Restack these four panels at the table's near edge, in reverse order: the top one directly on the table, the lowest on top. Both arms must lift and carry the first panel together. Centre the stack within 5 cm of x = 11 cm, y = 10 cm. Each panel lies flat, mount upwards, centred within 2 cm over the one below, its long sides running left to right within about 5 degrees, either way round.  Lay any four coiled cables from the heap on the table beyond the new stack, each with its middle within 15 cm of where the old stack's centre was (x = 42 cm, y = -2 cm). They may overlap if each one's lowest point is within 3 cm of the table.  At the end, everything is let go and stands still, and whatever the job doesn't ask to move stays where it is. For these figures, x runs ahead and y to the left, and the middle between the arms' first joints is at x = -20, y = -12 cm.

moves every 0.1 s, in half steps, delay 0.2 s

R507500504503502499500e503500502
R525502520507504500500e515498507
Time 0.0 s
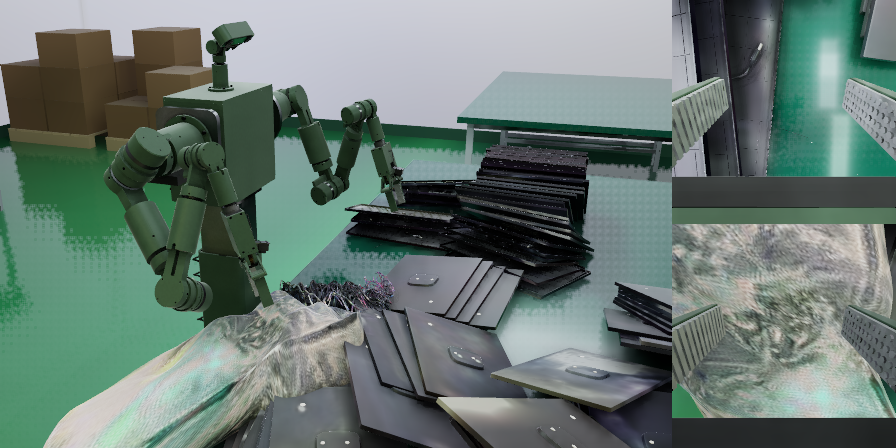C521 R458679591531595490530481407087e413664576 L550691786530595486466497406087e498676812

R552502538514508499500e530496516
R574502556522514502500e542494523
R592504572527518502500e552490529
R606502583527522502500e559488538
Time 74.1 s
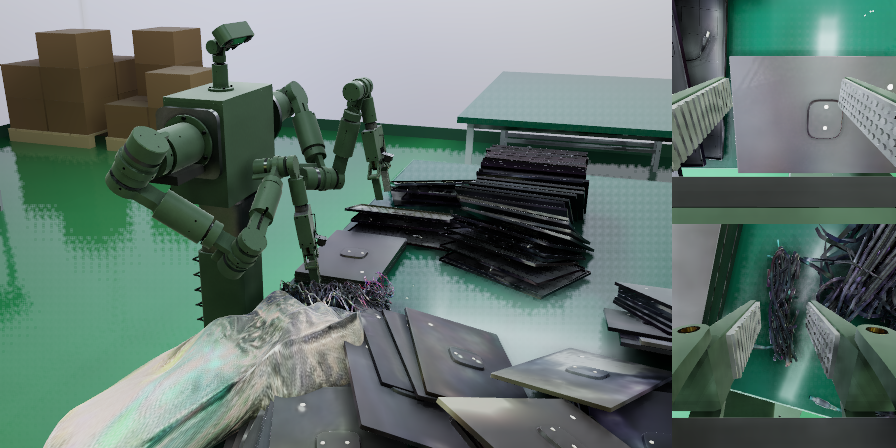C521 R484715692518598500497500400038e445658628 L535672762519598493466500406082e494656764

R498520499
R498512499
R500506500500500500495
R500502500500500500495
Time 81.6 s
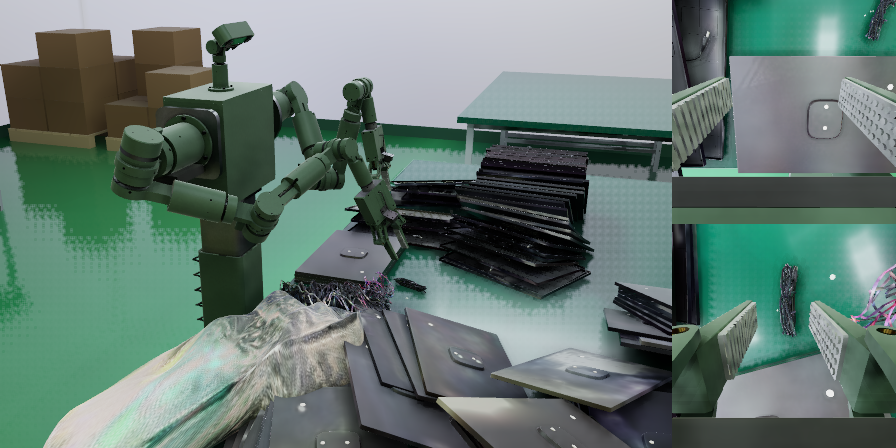C521 R540689700542590514438540432043e455640639 L535672762519598493466500406082e494656764

hold
hold
R490504497497498501500e498506496
R459516487492494505500e494516491
R422528474484488511500e489526487
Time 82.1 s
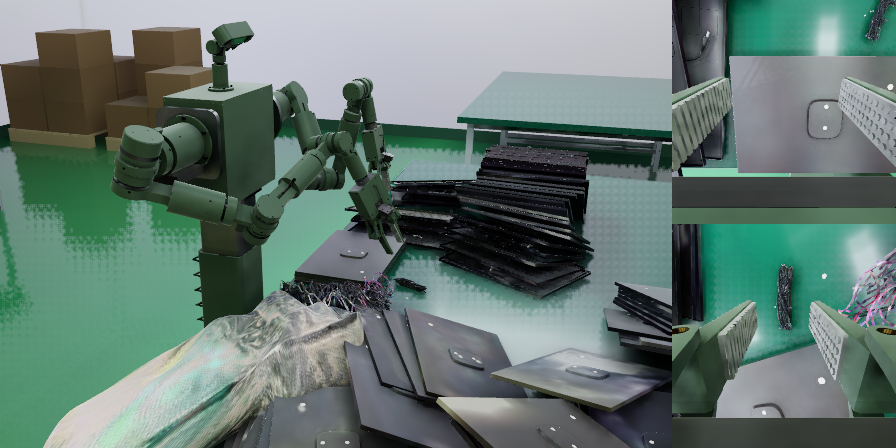C521 R538688699542590514438539432043e455641636 L535672762519598493466500406082e494656764

R394532459479482515500e484534483
R377532449476480516500e479542480
R370530438474480517500e475544480
R376522434475480515500e475542480
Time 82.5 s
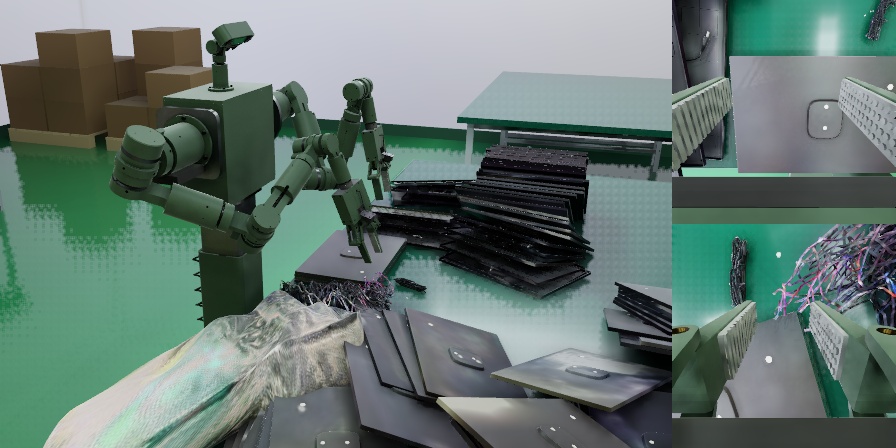C521 R516695690532595503444521420043e452647633 L535672762519598493466500406082e494656764

R391516437478480513500e476536481
R417510448482484510500e480528486
R452504467490492505500e487516494
R483502490e495508497
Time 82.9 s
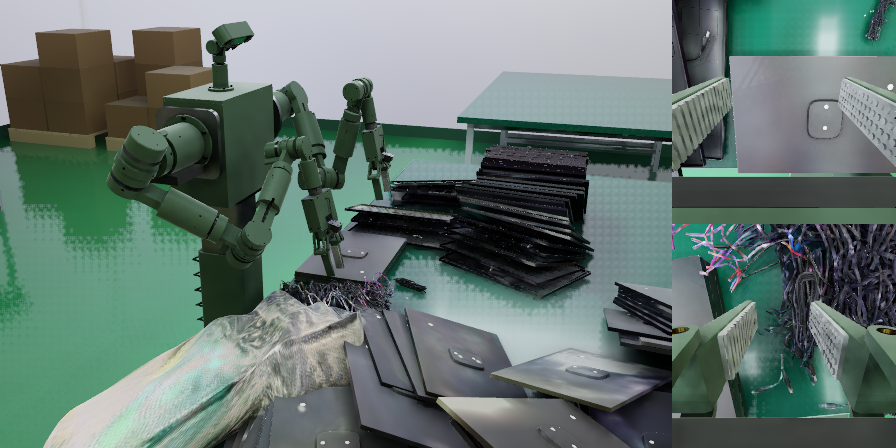C521 R493698676522597490454502411043e448655630 L535672762519598493466500406082e494656764

hold
hold
hold
hold
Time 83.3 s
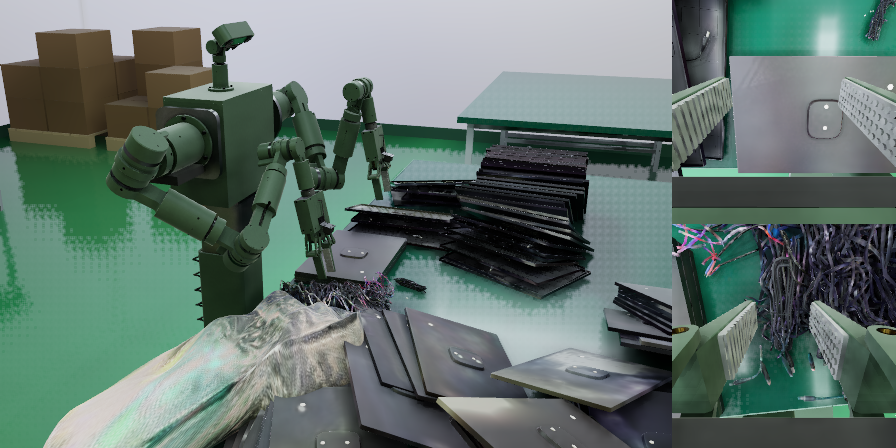C521 R491698675522597489455500411043e446657629 L535672762519598493466500406082e494656764

R500512500500498500495
R501524498500498500495
R499528497499498502495
R498516499
R500516500
R500524500
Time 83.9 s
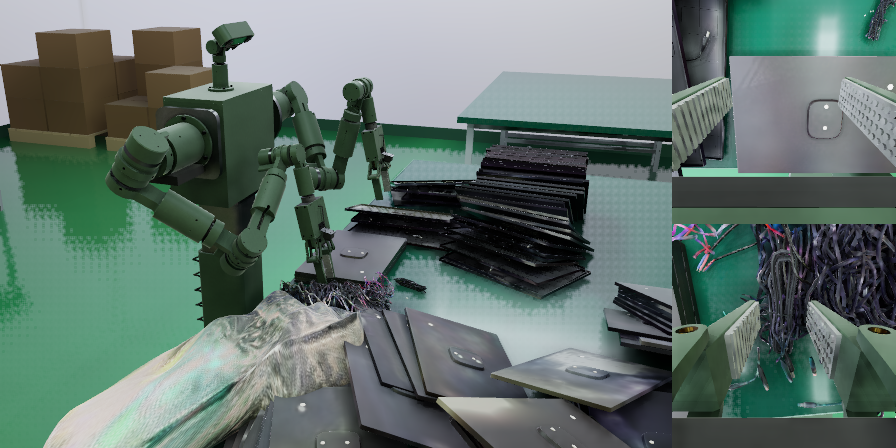C521 R491703675521597489457500410039e445658627 L535672762519598493466500406082e494656764

R499528497
R500528500
R500528500
R499528497
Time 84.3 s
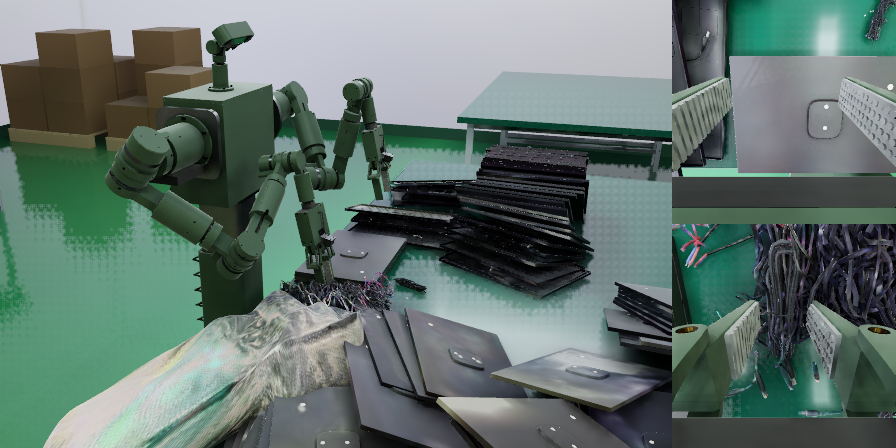C521 R491708675522597490457500410039e443660626 L535672762519598493466500406082e494656764

R499520497
R498512499
R500506500500500500495
R500502500500500500495
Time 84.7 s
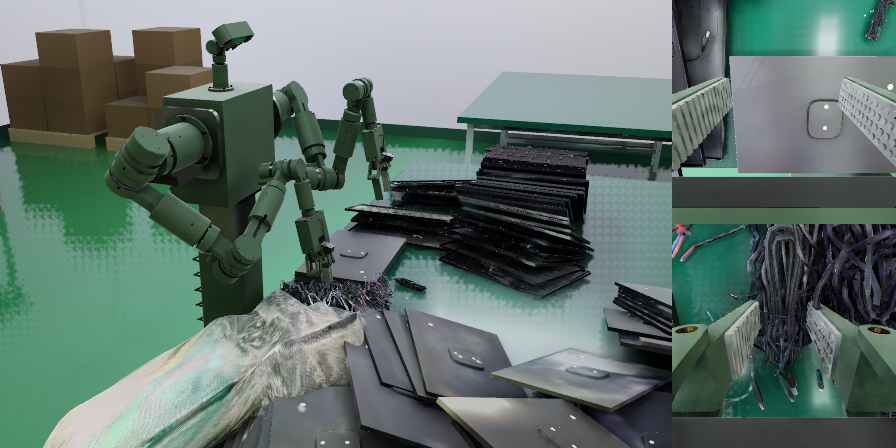C521 R491713675521597490457500410039e442661625 L535672762519598493466500406082e494656764

R500500500500500500492
R500500500500500500492
R500500500500500500492
R500500500500500500492
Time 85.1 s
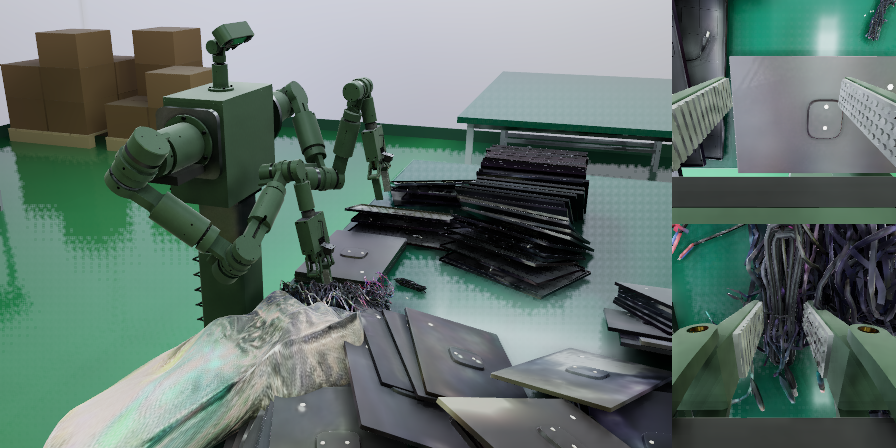C521 R491713675521597490457500410028e442662625 L535672762519598493466500406082e494656764

R500500500500500500492
R500500500500500500492
R500500500500500500492
R500500500500500500493
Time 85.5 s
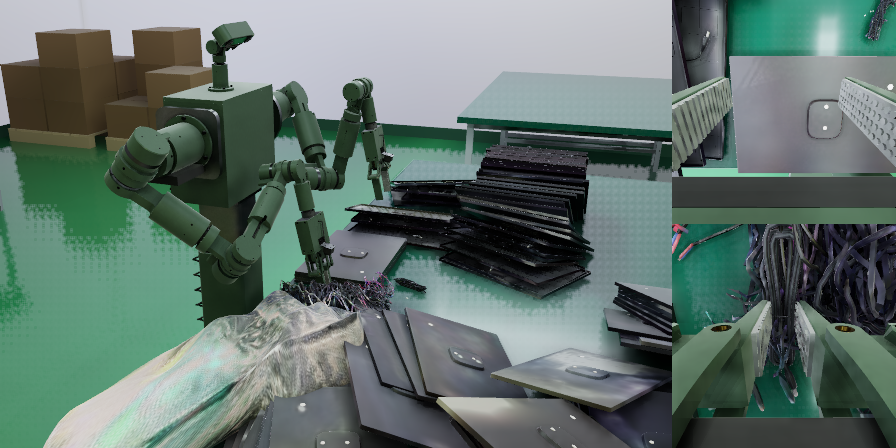C521 R491713675521597490457500410017e442662625 L535672762519598493466500406082e494656764

R500500500500500500493
R500500500500500500494
R500500500500500500495
R500500500500500500506
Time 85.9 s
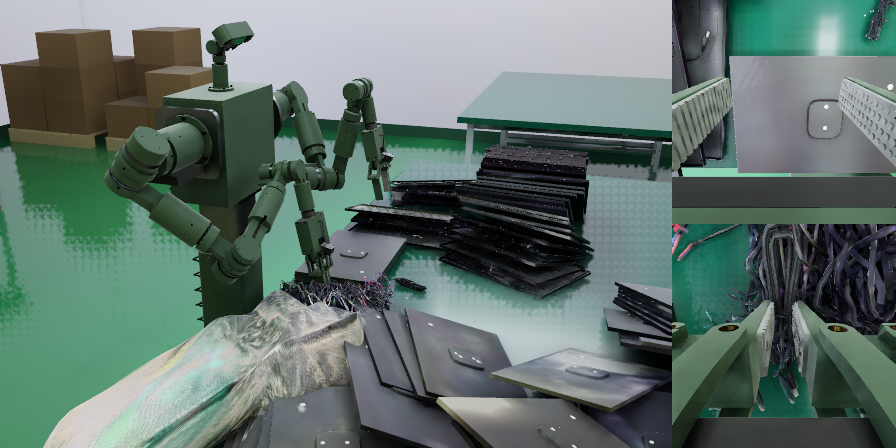C521 R491713675521597490457500410015e442662625 L535672762519598493466500406082e494656764

R500492500
R500484500
R486466531
R472452562
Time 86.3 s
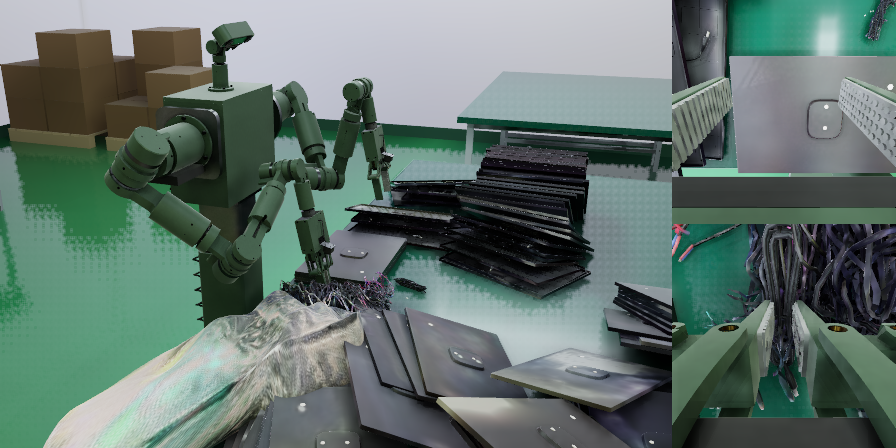C521 R491711675521597489457500410015e443661627 L535672762519598493466500406082e494656764

R479442546
R492434521
R507454504
R518478494
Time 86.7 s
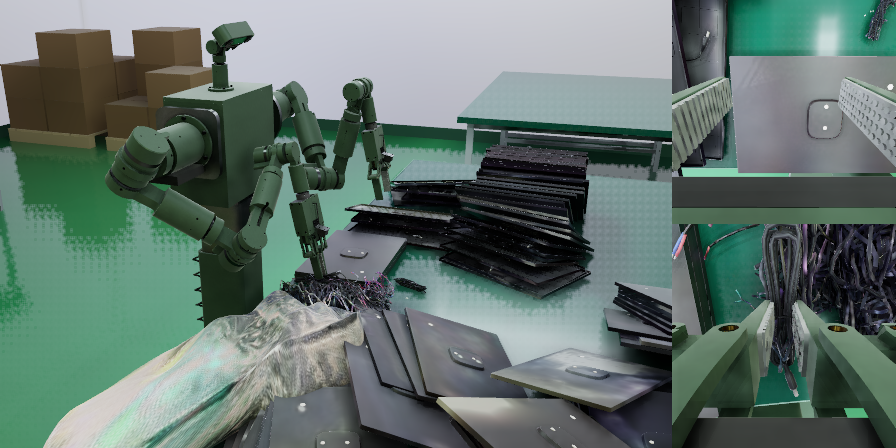C521 R487699683521597489456500410015e445657634 L535672762519598493466500406082e494656764

R519488488
R518490490
R517490491
R514490492
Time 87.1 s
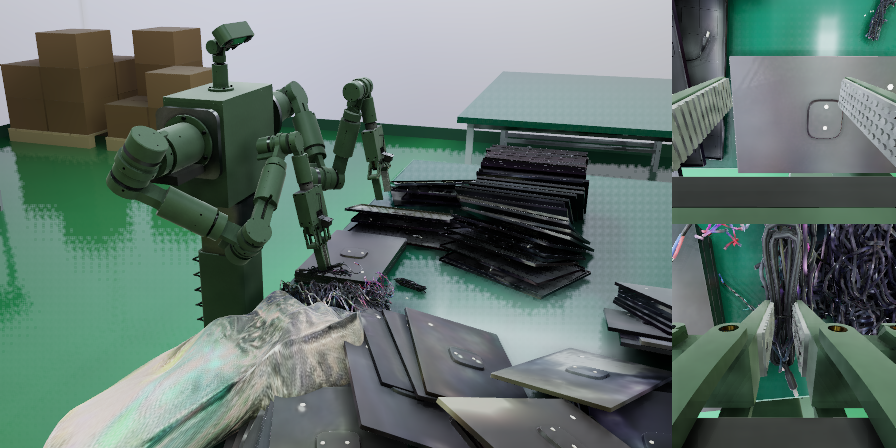C521 R490696682521597490457500410015e448654635 L535672762519598493466500406082e494656764

R511494493
R510494495
R510494495
R510494495
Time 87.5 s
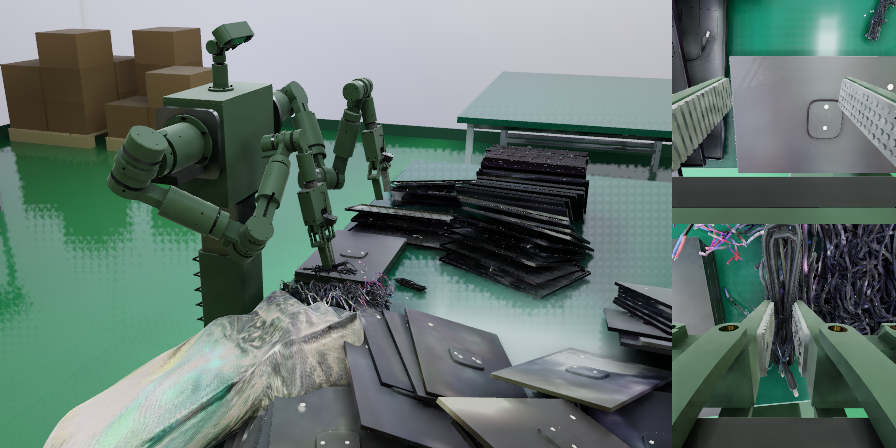C521 R493694680521597489456500410015e449652634 L535672762519598493466500406082e494656764

R509494494
R508494495e497504505
R508496495e496504507
R505498499
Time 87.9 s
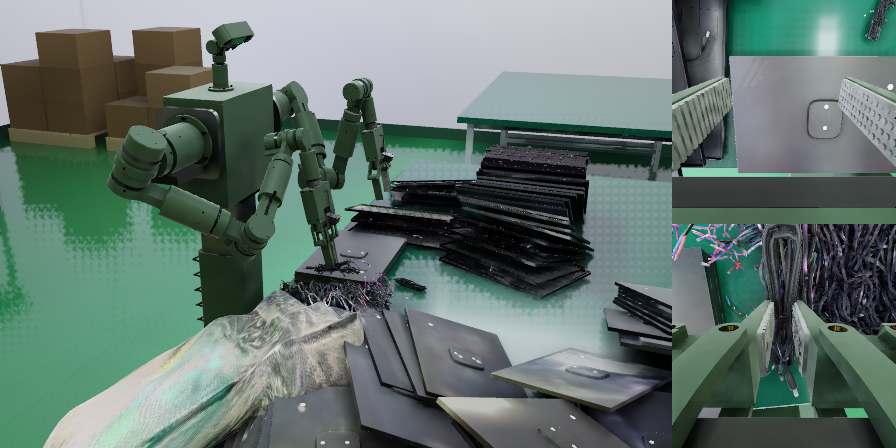C521 R495693679522597489457500410015e450651634 L535672762519598493466500406082e494656764

R504496498
R505496496
R507496497
R504498498
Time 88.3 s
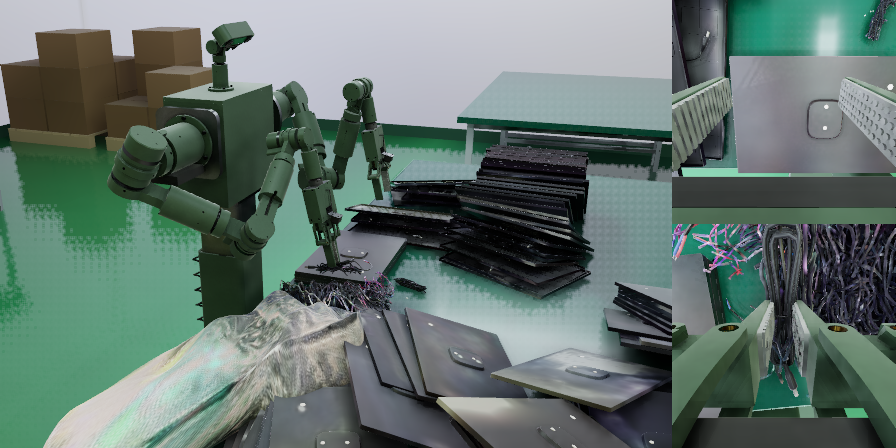C521 R496692678521597490456500410015e450651634 L535672762519598493466500406082e494656764

R503498499
R504498498
R504498498e496506507
R504498498e495506509
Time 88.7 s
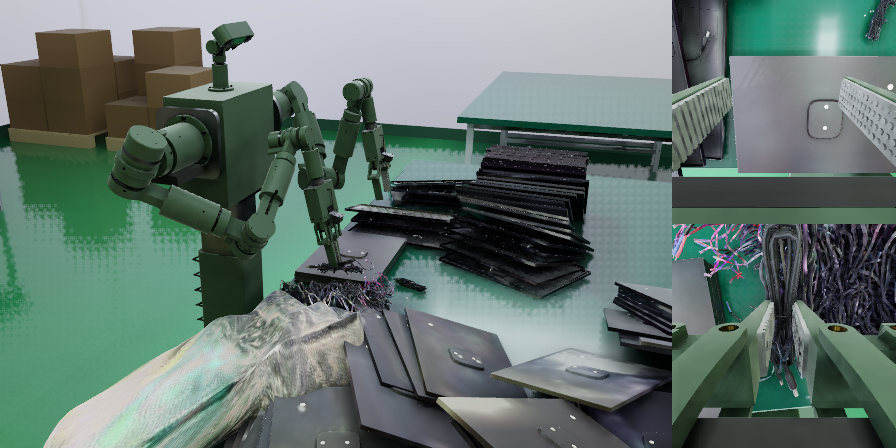C521 R497691678521597490456500410015e450651634 L535672762519598493466500406082e494656764

R503498499
R504498498
R504498498
R503498499
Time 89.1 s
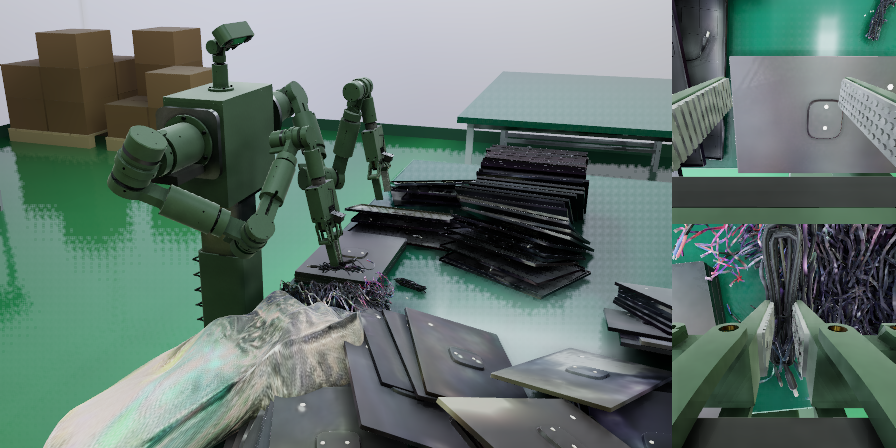C521 R498691677521597490456500410015e450651635 L535672762519598493466500406082e494656764

R503498499
R504498498
hold
hold
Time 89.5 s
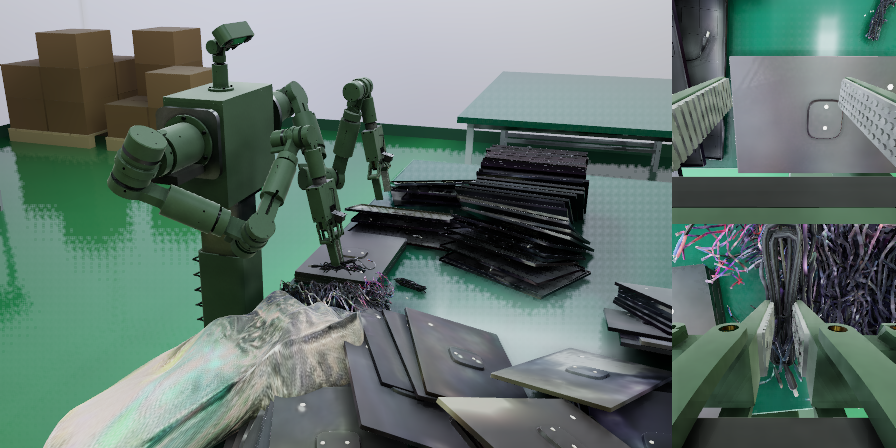C521 R499691677521597490456500410015e450651635 L535672762519598493466500406082e494656764

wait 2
R507500504501500498500e502498501
R526504518507504497500e502494504
R553510532514510497500e506488509
R577512542518512494500e509482512
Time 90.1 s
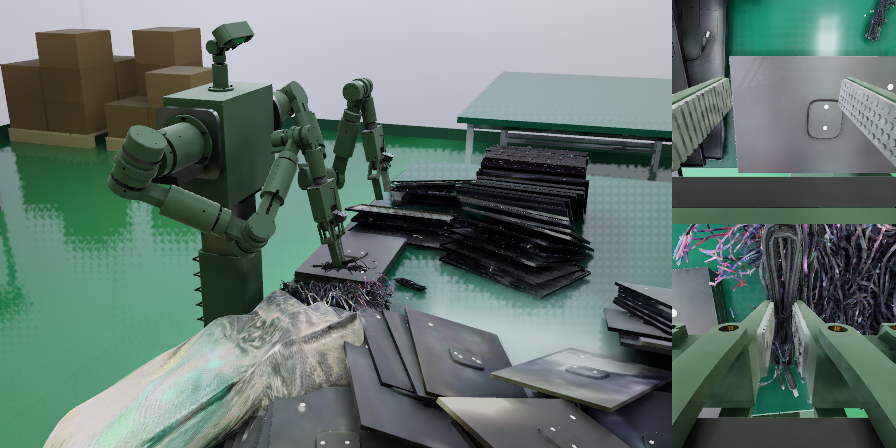C521 R501691679522597492455503411015e451650635 L535672762519598493466500406082e494656764

R595512544519514493500e512478514
R611514541520518491500e513474517
R619514535521518489500e510476518
R619512523520516486500e510476515
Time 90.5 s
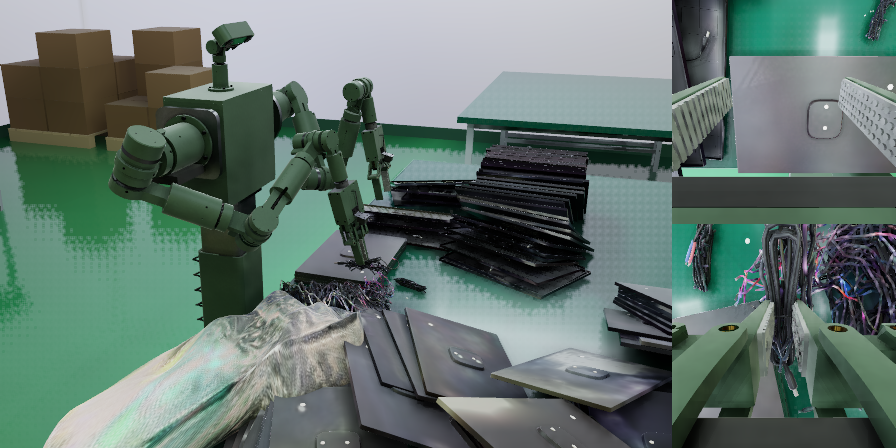C521 R522694688528596503446518418015e452646638 L535672762519598493466500406082e494656764

R611510513517516487500e508478514
R600510504514516488500e507478516
R583508499512512488500e504482512
R562506493508508491500e504486509
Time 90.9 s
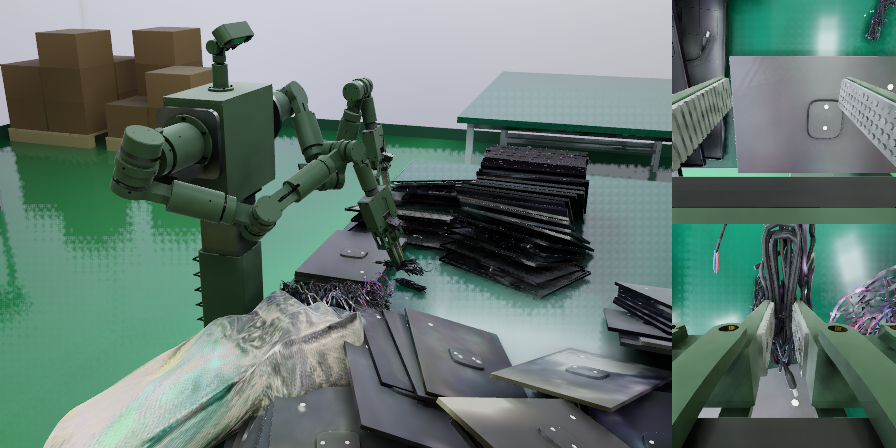C521 R547696692539591512440535428015e454641641 L535672762519598493466500406082e494656764

R535504496503506495500e503492507
R511502497e501496503
hold
hold
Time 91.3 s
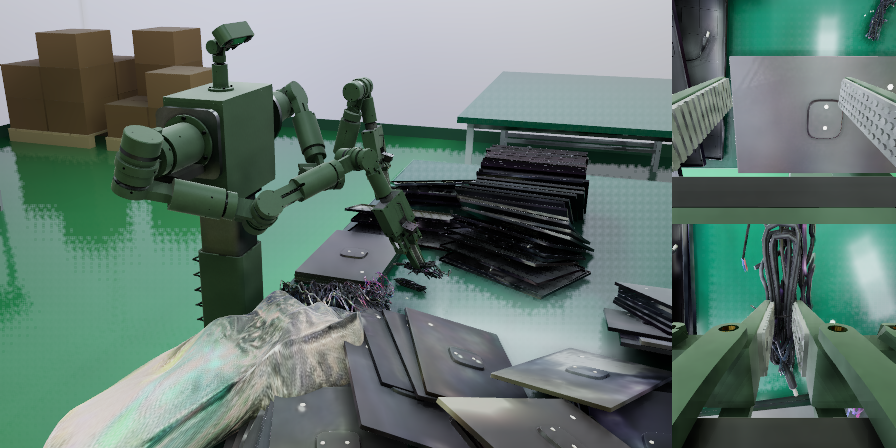C521 R555697691543589514438540432015e455639643 L535672762519598493466500406082e494656764

hold
hold
hold
hold
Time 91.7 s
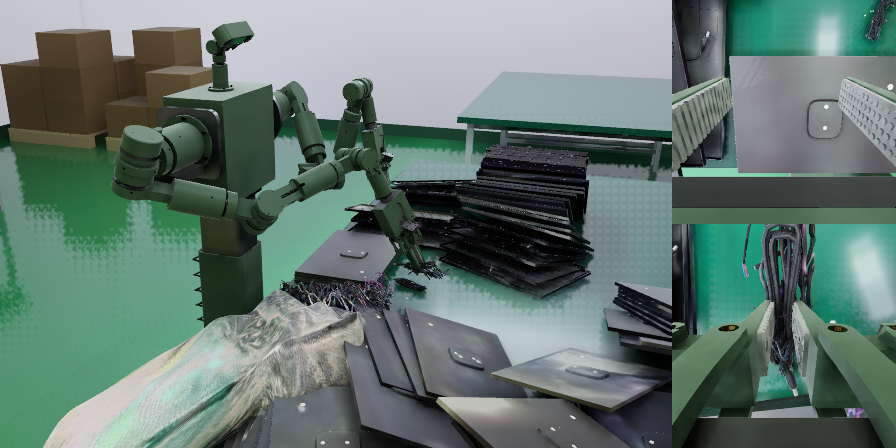C521 R555697691543589514438540432015e455639643 L535672762519598493466500406082e494656764

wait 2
R500512500
R500524500
R500528500
R500528500
R500528500
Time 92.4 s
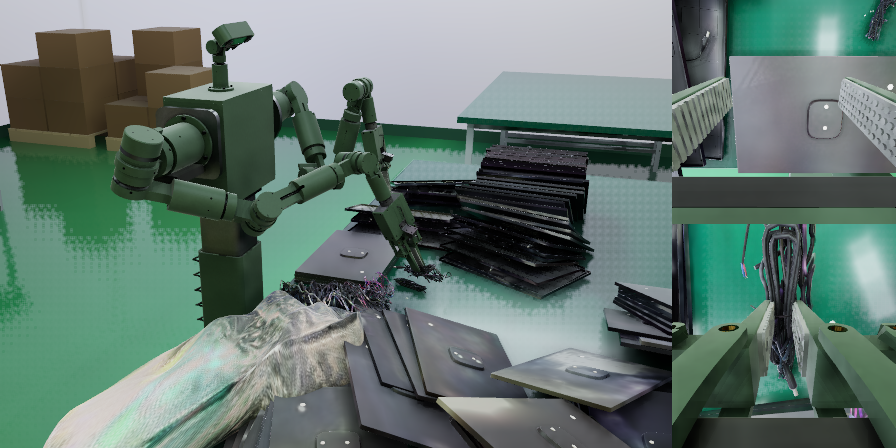C521 R556701691543589514438540433015e454641643 L535672762519598493466500406082e494656764

R498522499
R498522499
R500528500
R500530500
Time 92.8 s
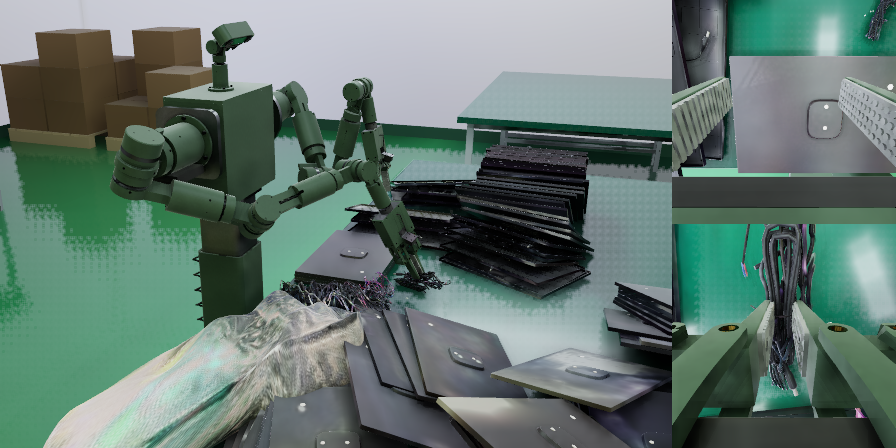C521 R556706691543589514438540433015e453642643 L535672762519598493466500406082e494656764

R499528502e500504493
R499528502e500502493
R500520496
R498514499
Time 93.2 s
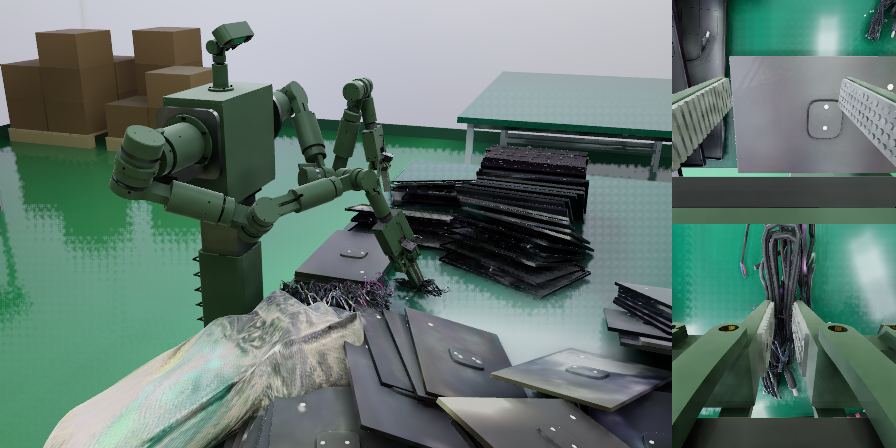C521 R556713692543589514438541433015e453644643 L535672762519598493466500406082e494656764

R500510500
R500506500500500500515
R500502500500500500515
R500500500500500500512
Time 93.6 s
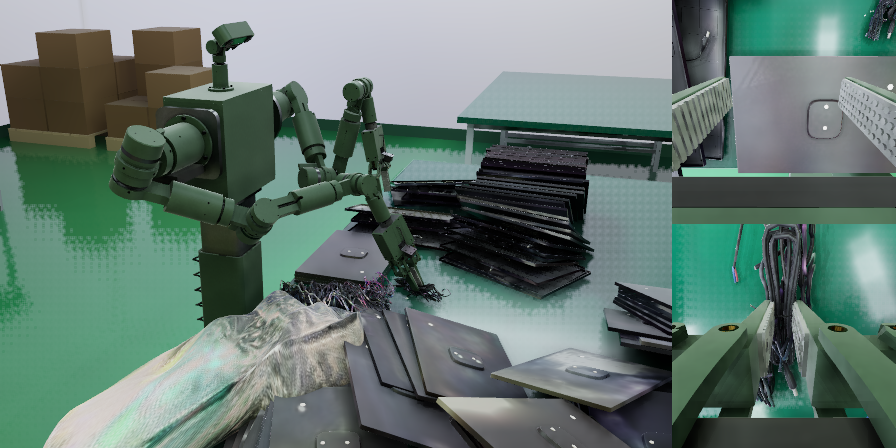C521 R556715691543589514438540433017e452644643 L535672762519598493466500406082e494656764

hold
hold
hold
hold
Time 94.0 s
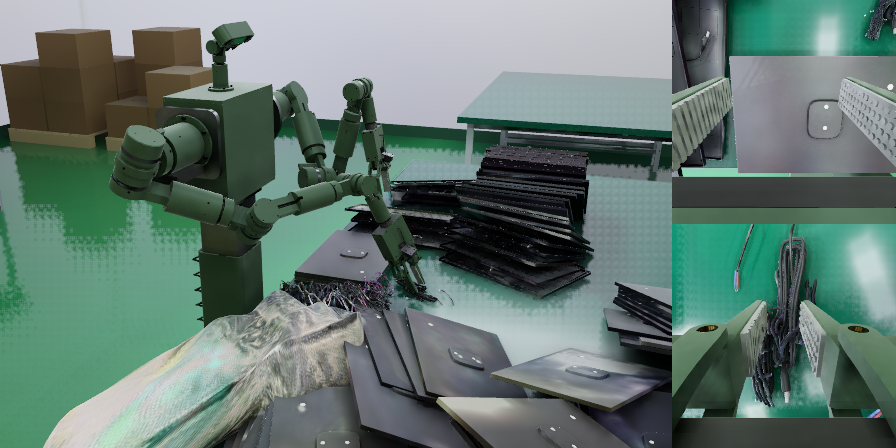C521 R556715691543589514438540433027e452644643 L535672762519598493466500406082e494656764

R498482499500500500508
R496466500500500500508
R503436502500500500517
R511412504500498500513
R490414485501498498509
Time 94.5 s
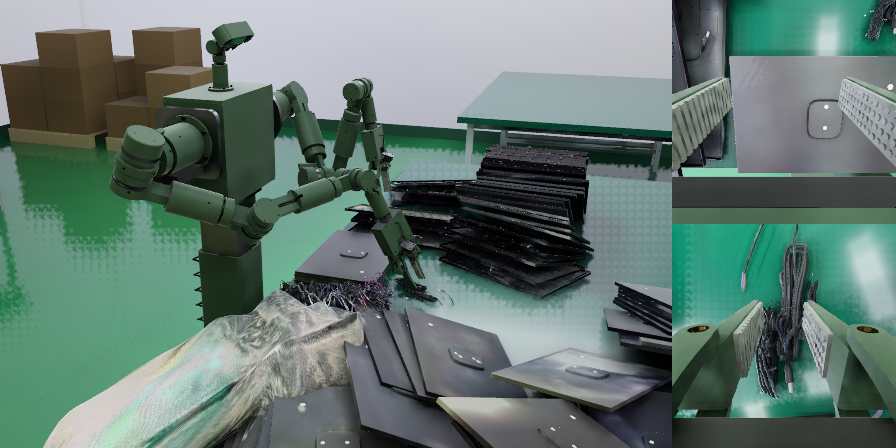C521 R555707691543589513438540433036e453643641 L535672762519598493466500406082e494656764

R466424463
R460432455
R460432455
R460430455
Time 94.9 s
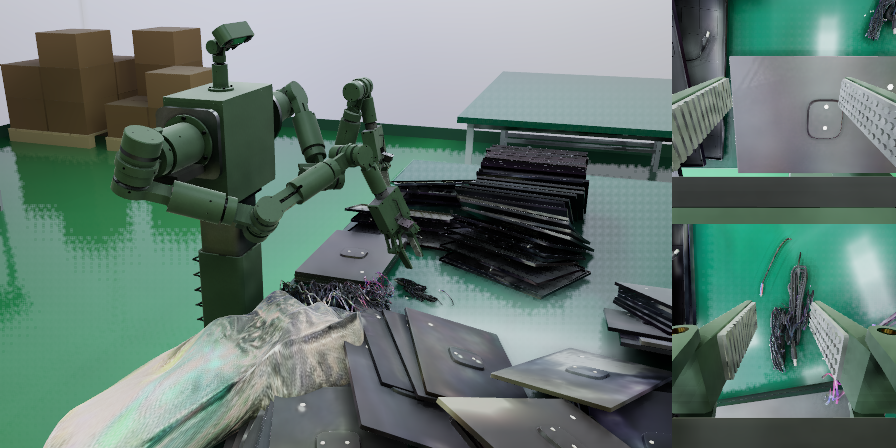C521 R550690685543589514439540432044e456641634 L535672762519598493466500406082e494656764

R459430456
R479460476
R499490495e499502506
Re498504511
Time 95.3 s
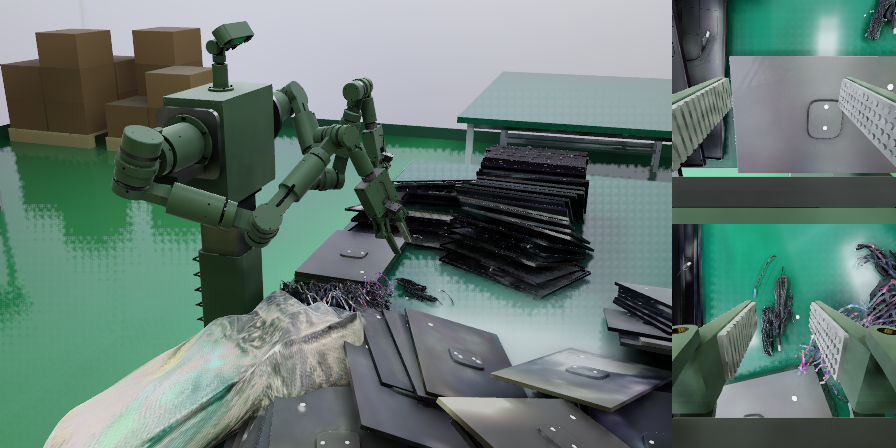C521 R542678677543589514439541432044e456642627 L535672762519598493466500406082e494656764

hold
hold
hold
R489500491498496503500e500502496
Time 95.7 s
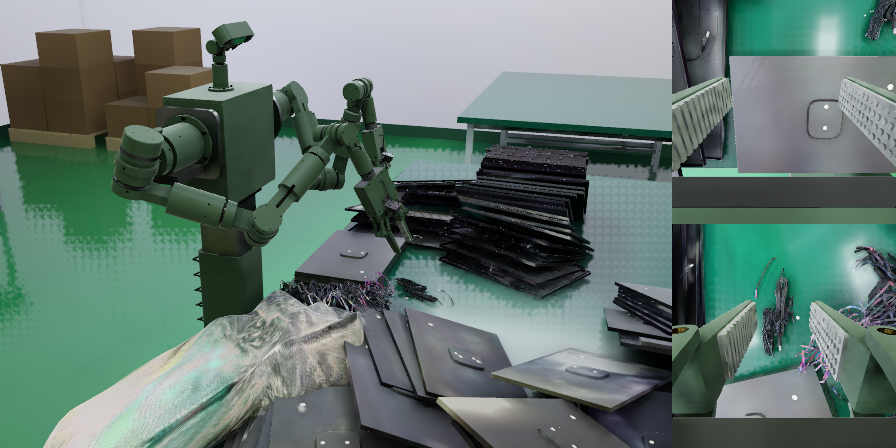C521 R542678677543589514439541432044e455643626 L535672762519598493466500406082e494656764

R464502467491486506500e497506477
R434504435487474511500e492514451
R408504405480462514500e488518432
R389502386477454514500e480518420
R381500376476452513500e475518417
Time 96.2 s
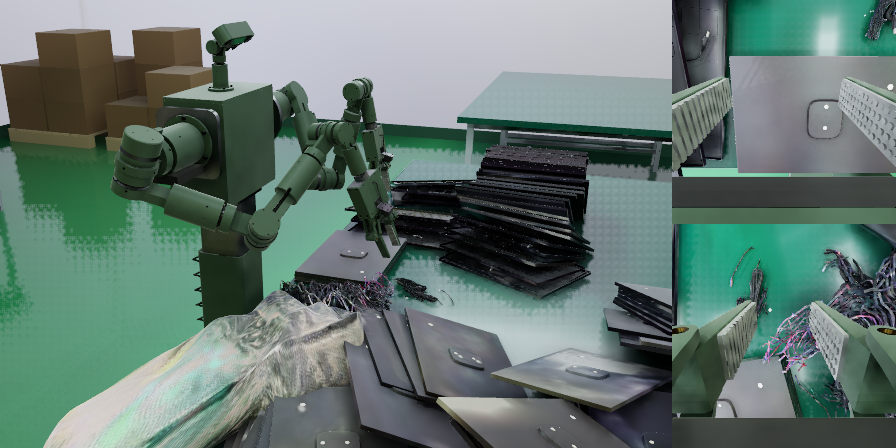C521 R528678664533594512451528417044e454645618 L535672762519598493466500406082e494656764

R377498372473450514500e471516420
R388496381474454512500e472512430
R416496407480464509500e475508448
R447498440487480506500e485504467
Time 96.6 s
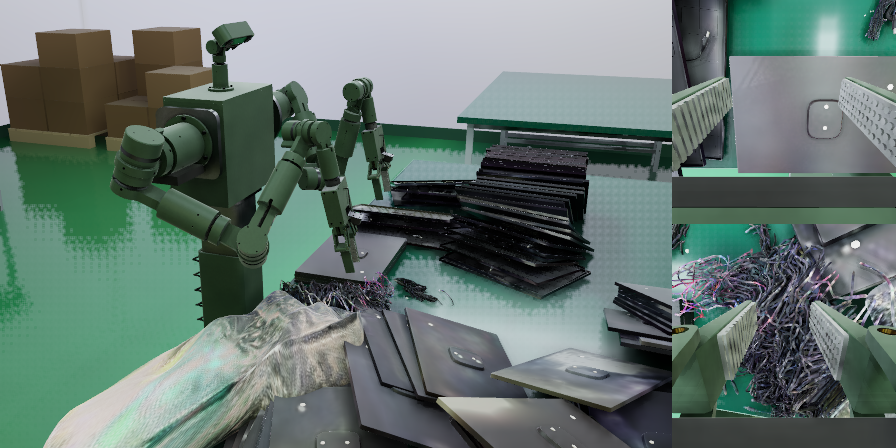C521 R502678637520598503484506401044e449648603 L535672762519598493466500406082e494656764

R481498477495494501500e494502487
R499500497
hold
hold
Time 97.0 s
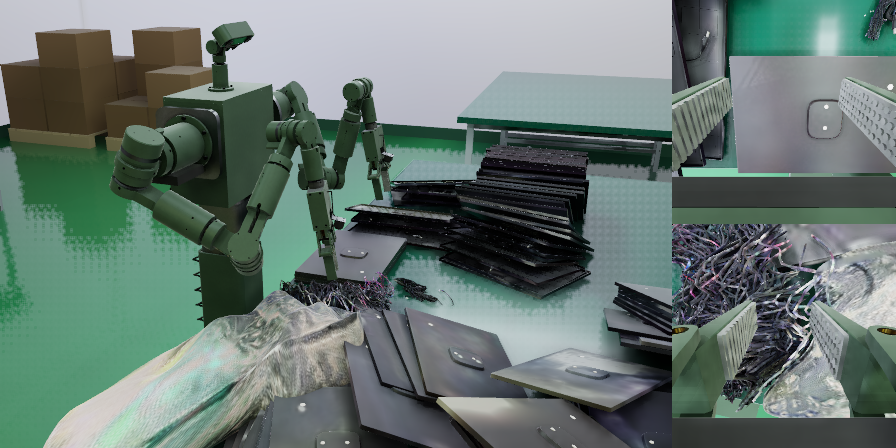C521 R495678630517598499493500400044e447648597 L535672762519598493466500406082e494656764

hold
R490496505500500500526
R479494511502502501526
R477494514502504501519
R477494514
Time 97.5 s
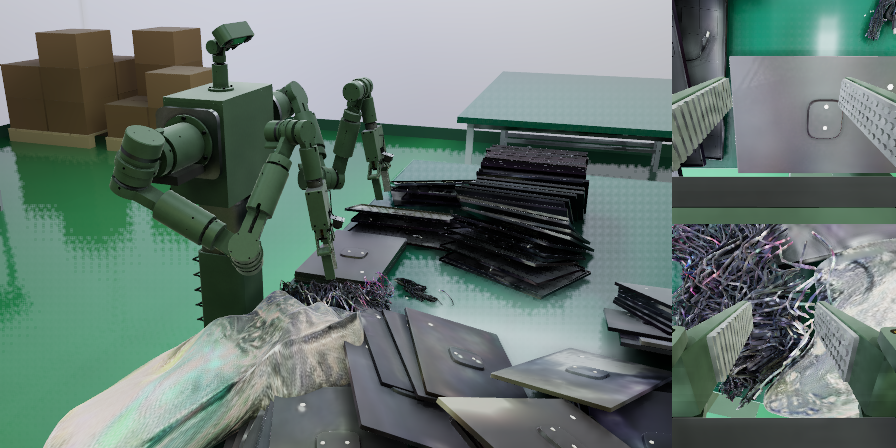C521 R493677631517599499492500400065e447649599 L535672762519598493466500406082e494656764

R485498510e502510520
R488498509500502500515e502510520
R484496511500502500515
R484496511500502500512
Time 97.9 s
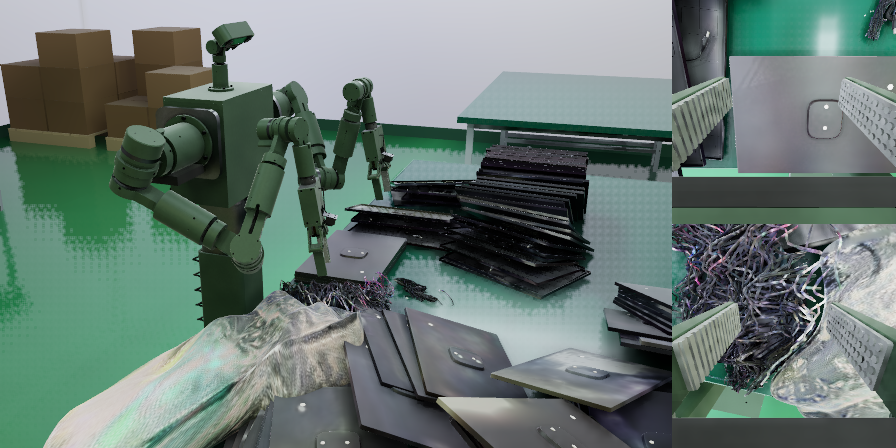C521 R489676633517599498490500400071e447650602 L535672762519598493466500406082e494656764

R485496510
R486496508500502500500
R488496509
R491498506
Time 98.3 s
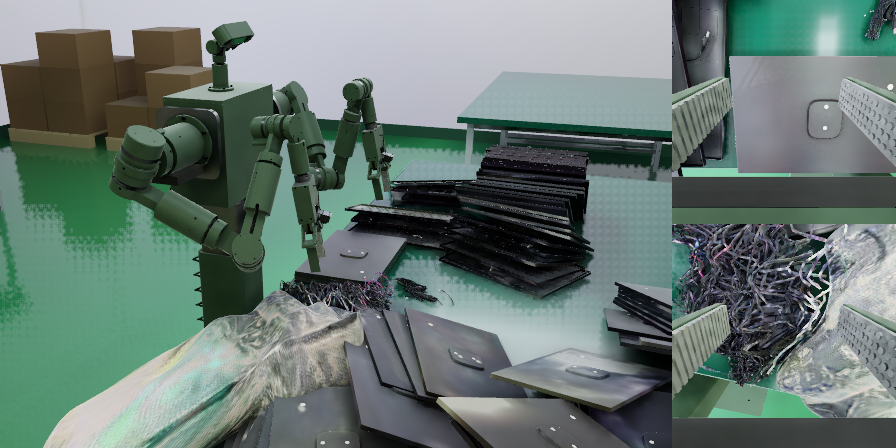C521 R486675635517599498489500401082e447651605 L535672762519598493466500406082e494656764

R492498505502502501500
R490498505e502494492
R491498506e502492489
R493498503
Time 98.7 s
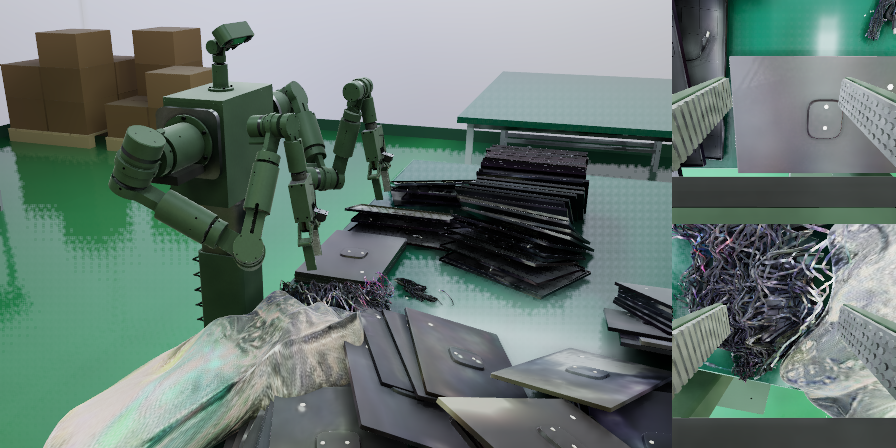C521 R484675636516599499488501401082e448651606 L535672762519598493466500406082e494656764

R493498503
R493498503499502502500
R495498504
R495500504e502492489
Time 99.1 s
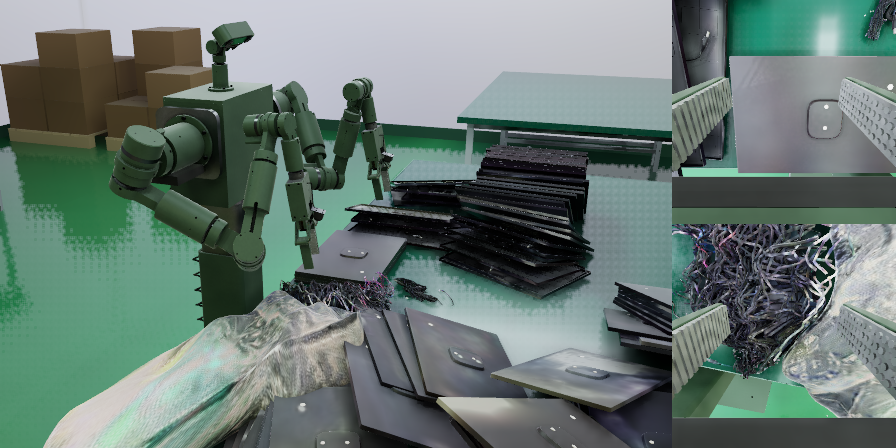C521 R482674637516599498487500401082e448651605 L535672762519598493466500406082e494656764

R496500502e500492484
R496498500
R496498502
R496498502
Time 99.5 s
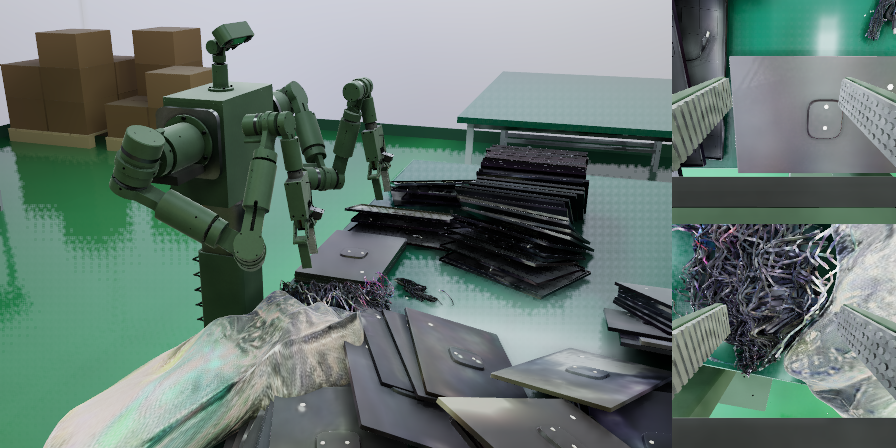C521 R481674637515599498487500401082e448650604 L535672762519598493466500406082e494656764

R496500502
R496500502
R496498502500502500500e500492488
R496498502e501490487
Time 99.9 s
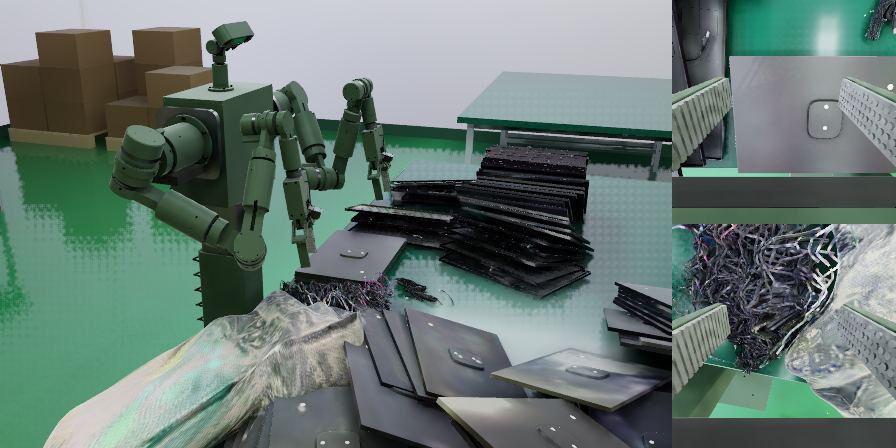C521 R481674638515599498487500401082e448650604 L535672762519598493466500406082e494656764

R497500501
R496500502
R496498502
hold
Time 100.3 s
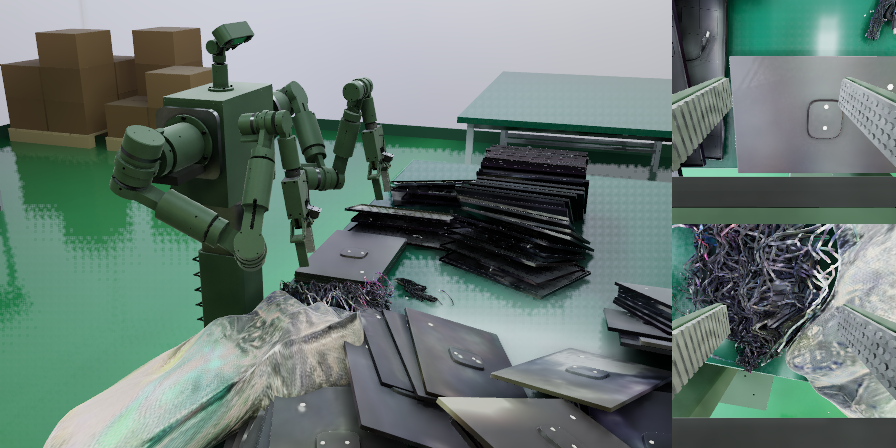C521 R480674638515599498486500401082e449649603 L535672762519598493466500406082e494656764

hold
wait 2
R475526506501496510500e489516496
R427574517502484527500e466542487
R415578517503480530500e460544485
